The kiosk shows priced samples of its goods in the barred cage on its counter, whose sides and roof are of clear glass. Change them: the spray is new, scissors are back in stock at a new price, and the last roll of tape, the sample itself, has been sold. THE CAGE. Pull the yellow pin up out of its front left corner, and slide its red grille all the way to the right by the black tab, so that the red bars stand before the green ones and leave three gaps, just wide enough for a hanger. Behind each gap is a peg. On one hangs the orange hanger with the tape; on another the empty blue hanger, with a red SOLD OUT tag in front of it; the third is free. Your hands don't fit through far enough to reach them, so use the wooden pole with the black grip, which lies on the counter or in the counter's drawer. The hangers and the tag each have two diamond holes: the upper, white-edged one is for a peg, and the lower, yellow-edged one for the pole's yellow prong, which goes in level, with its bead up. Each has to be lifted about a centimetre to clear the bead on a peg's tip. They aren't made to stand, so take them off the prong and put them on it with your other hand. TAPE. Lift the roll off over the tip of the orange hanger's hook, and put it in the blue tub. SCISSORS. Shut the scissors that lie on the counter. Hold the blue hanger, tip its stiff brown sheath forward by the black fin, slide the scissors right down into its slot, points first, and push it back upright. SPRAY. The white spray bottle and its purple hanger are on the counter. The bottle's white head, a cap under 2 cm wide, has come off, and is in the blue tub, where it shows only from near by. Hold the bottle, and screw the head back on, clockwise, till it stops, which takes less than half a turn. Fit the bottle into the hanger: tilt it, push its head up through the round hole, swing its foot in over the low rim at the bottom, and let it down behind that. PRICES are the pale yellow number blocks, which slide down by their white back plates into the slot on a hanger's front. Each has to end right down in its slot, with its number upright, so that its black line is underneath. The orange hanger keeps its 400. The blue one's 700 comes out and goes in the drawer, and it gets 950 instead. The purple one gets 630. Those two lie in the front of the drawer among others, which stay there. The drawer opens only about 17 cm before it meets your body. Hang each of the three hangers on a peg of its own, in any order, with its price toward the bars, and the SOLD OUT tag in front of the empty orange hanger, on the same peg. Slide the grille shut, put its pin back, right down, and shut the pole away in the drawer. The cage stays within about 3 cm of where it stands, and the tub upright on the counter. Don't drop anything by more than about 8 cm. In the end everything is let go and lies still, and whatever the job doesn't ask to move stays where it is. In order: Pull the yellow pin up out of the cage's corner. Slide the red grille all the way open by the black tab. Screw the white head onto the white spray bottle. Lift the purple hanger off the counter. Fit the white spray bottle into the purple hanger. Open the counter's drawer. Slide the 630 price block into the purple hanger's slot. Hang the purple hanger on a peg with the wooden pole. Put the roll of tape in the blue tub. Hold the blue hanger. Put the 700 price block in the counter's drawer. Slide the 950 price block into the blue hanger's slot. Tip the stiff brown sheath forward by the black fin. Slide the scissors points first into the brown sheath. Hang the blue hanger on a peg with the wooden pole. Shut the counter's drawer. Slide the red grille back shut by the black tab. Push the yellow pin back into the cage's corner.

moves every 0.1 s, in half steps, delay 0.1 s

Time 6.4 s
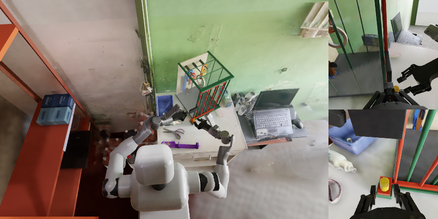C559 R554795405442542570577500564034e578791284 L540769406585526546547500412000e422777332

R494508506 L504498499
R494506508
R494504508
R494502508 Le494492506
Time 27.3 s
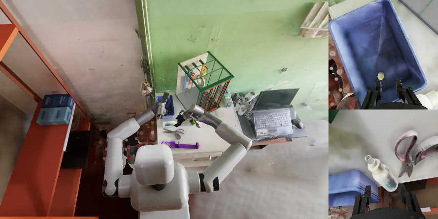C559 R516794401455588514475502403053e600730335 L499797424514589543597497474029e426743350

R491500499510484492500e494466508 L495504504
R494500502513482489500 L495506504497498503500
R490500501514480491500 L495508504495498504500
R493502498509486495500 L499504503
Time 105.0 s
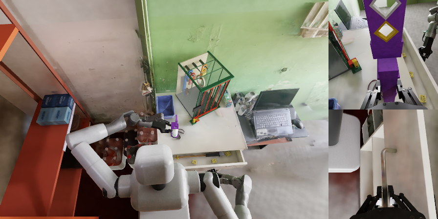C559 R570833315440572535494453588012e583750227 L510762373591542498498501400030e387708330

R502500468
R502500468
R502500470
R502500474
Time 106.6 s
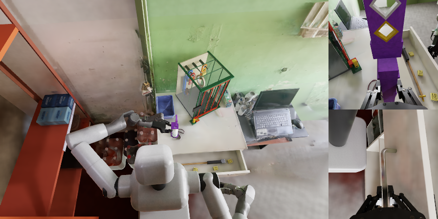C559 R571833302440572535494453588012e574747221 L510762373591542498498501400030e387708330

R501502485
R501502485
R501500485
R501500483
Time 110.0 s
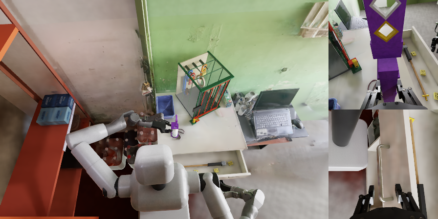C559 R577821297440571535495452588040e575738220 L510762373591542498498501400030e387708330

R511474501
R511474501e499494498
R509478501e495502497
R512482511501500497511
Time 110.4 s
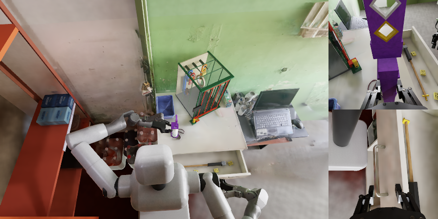C559 R579817296439572535495453588040e576735220 L510762373591542498498501400030e387708330

R512482517502500499511
R513482519500498500507
R515484518
R517484518e515504508
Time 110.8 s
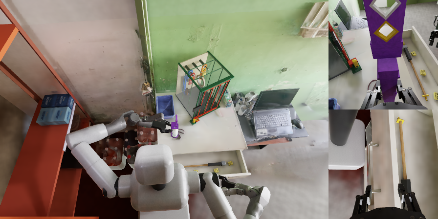C559 R582813301439572535494452588051e579734221 L510762373591542498498501400030e387708330

R517484518e511506507
R516482522
R511488515
R508494510
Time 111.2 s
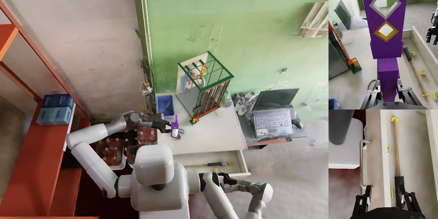C559 R584810304439572535494452588051e582734222 L510762373591542498498501400030e387708330

R508496512
R508496512
R508498510e506512504
R506498511e503512503
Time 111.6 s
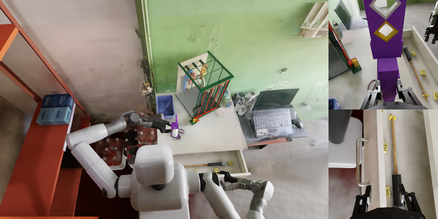C559 R585809306439572534494453588051e584733224 L510762373591542498498501400030e387708330

R506496513
R506498511
R505498509
R505498509
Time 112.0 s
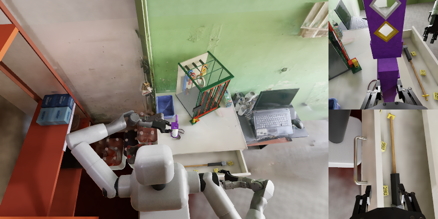C559 R586809308439572534494453588051e586734225 L510762373591542498498501400030e387708330

R505498509
R506498511
R506496511
R505496509
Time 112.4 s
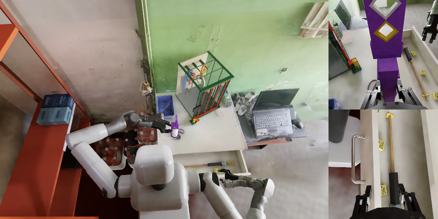C559 R587808309439572534494453588051e587735225 L510762373591542498498501400030e387708330

R505498509
R505498509
R506498511
R504498507
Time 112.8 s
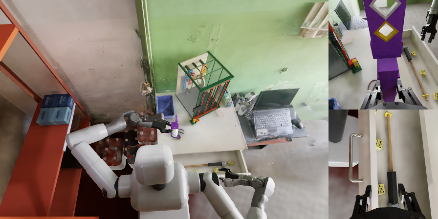C559 R587808311440572534494453588051e588735226 L510762373591542498498501400030e387708330

R501498504
hold
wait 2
R505498509497498492500e506498504
R516496528492488471500e522496516
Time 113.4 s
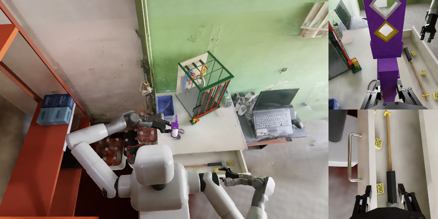C559 R588808312441573534493454588051e590734228 L510762373591542498498501400030e387708330

R531486553488478447500e540492531
R538470574493474435500e549490538
R535458577502478436500e544490538
R519464557504486456500e528492526
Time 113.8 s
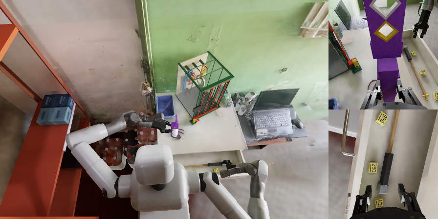C559 R596804325474594523464468588051e596733233 L510762373591542498498501400030e387708330

R504482524503494484500e513496513
R501496504
hold
hold
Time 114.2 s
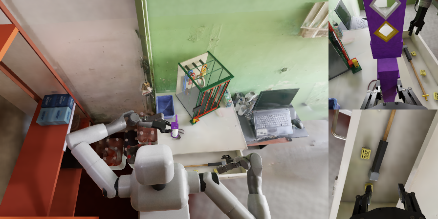C559 R597801328480595524459470586051e600733237 L510762373591542498498501400030e387708330

hold
R508516504497502497500e510500509
R526554514489510491500e531504536
R544596525479516482500e555508568
R561618530477516470500e564508590
R571614529479512463500e561504598
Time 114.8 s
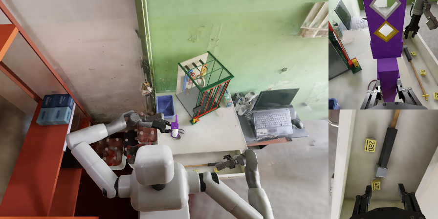C559 R605815331493599516465483592051e606733244 L510762373591542498498501400030e387708330

R568592521483506463500e547500590
R549554515491500473500e527498561
R519522506496498489500e511498526
R503504501
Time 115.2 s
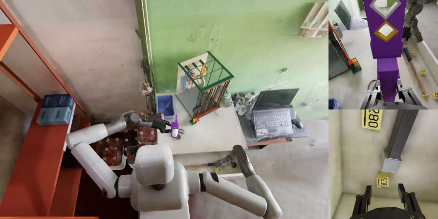C559 R617830335515599506467499594051e614733258 L510762373591542498498501400030e387708330

hold
hold
hold
R503510501500500500488
R504518501500500500488
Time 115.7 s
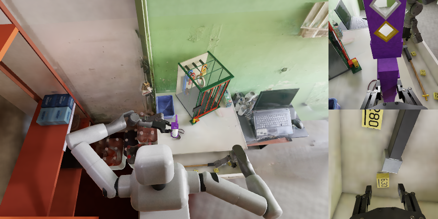C559 R617831335516599506466499594047e614734259 L510762373591542498498501400030e387708330

R506522500499500498492
R506524498e498522501
R504514499e494524496
R502512499
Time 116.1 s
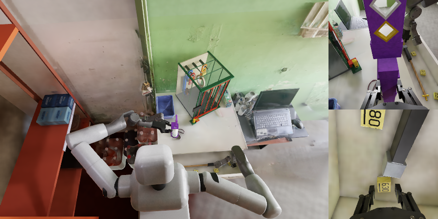C559 R619835335517598506466500594039e615735260 L510762373591542498498501400030e387708330

R504516501
R504516499
R502506499498500501461
R501502502498500501461
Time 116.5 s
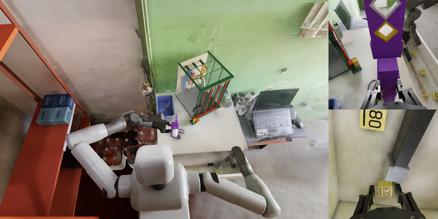C559 R619837335516598506467500594026e614736261 L510762373591542498498501400030e387708330

R501500502500500500475
R500500500500500500476e496508495
R499500498500502500476
hold
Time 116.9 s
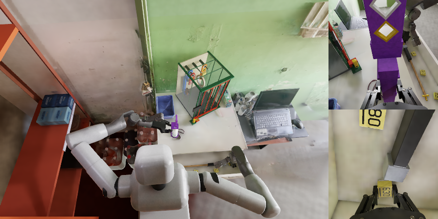C559 R619837335516598505467500594025e614737261 L510762373591542498498501400030e387708330

R500488500
R499476498
R499474498
R499476498
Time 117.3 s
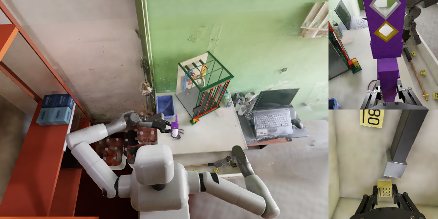C559 R619834335517598505467500594025e614737259 L510762373591542498498501400030e387708330

R499474498
R499474498
R499484498
R500494500
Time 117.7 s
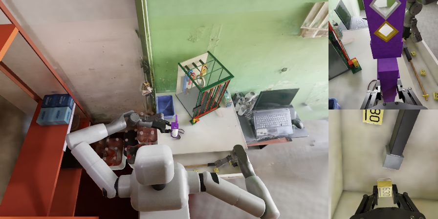C559 R619830335516598506467500594025e613737257 L510762373591542498498501400030e387708330

hold
hold
R494490502502502506490e495502491
R479460511510506516490e487502475
R465420522520510523490e478498455
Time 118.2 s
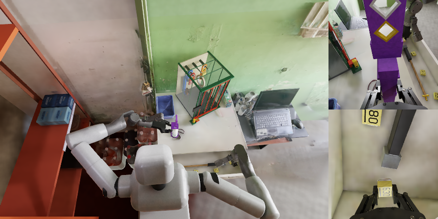C559 R617827336513599507468497595025e612737256 L510762373591542498498501400030e387708330

R460388524527510525490e470496443
R464376519529506522490e467492439
R476388510524504515490e468492450
R488424502515502508490e478494467
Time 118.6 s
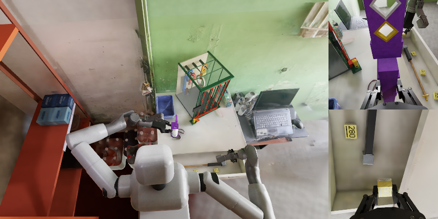C559 R608806340495597524476475594025e607736246 L510762373591542498498501400030e387708330

R498470501507500502490e490498484
R501494497
hold
hold
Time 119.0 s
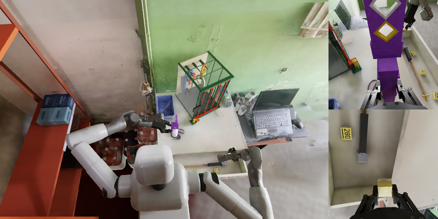C559 R607799341493595529476470593025e605736243 L510762373591542498498501400030e387708330

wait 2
R492502509503498501490e501504504
R473500532509492508490e506514511
R442496566520482516490e512526523
R412486595531474523490e517536537
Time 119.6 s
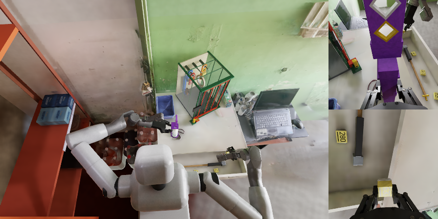C559 R602799347486593535473462588025e606739246 L510762373591542498498501400030e387708330

R385472611539468529490e519544549
R360452617543462534490e521546561
R344428612547456539490e524542572
R333404599550454540490e523536581
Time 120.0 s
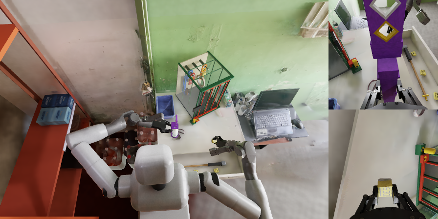C559 R578791367458575551465435568025e609745254 L510762373591542498498501400030e387708330

R336388577548454541490e522526583
R342376550543452540490e521514586
R358370525541452539490e520502584
R379370503536456536490e516492577
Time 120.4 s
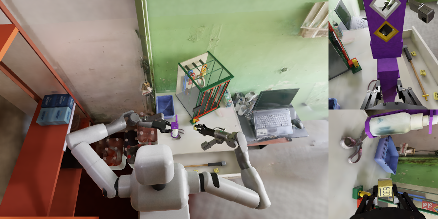C559 R541765380419534548475406525025e614749272 L510762373591542498498501400030e387708330

R404382486528460533490e514484567
R426394474524464528490e511478557
R447410474518470523490e509476545
R464428476513476519490e506478536
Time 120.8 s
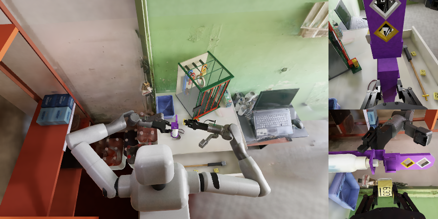C559 R524742375404508527493400504025e617746284 L510762373591542498498501400030e387708330

R479448482509484514490e504482524
R490468489506492506490e503488514
R497488497e502494506
hold
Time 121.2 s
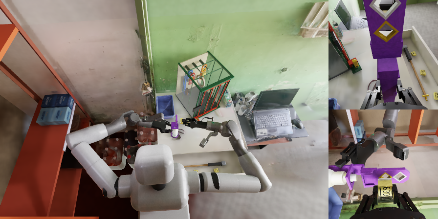C559 R522736373402501521499400500025e617744288 L510762373591542498498501400030e387708330

hold
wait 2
R492504501
R483508499
R487506500
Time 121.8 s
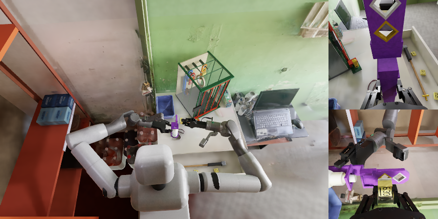C559 R520736373402501520499400499025e617743288 L510762373591542498498501400030e387708330

R487504500501500502490
R485506501
R487504500
R492502501
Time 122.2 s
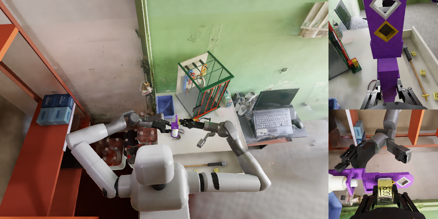C559 R518737373402500520500400499025e617744289 L510762373591542498498501400030e387708330

R492504501
R496506499
R498510501e501498502
R498508501e501494502
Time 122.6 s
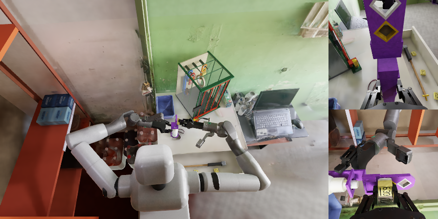C559 R517737373402499520501400499025e617745289 L510762373591542498498501400030e387708330

R500512500
R500514500
R500516500
R500514500
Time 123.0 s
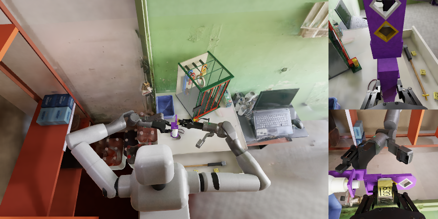C559 R517739373402499520501400499025e617744289 L510762373591542498498500400030e387708330

R500514500
R500514500
R499512498
R499512498
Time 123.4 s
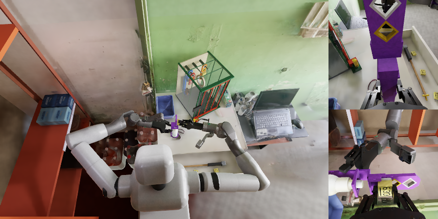C559 R517740373402499520501400499025e617746289 L510762373591542498498501400030e387708330

R500514500
R500512500
R500514500e503492501
R500514500e503492501
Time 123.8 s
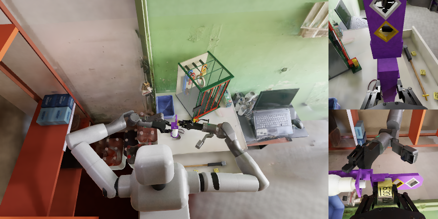C559 R517742373402498520501400498025e616746289 L510762373591542498498501400030e387708330

R500516500
R500514500
R500512500
R499508498
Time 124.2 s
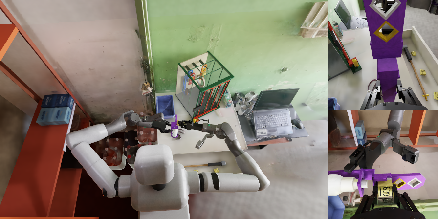C559 R517743373402499520501400498025e617746289 L510762373591542498498501400030e387708330

R499508498
hold
hold
hold
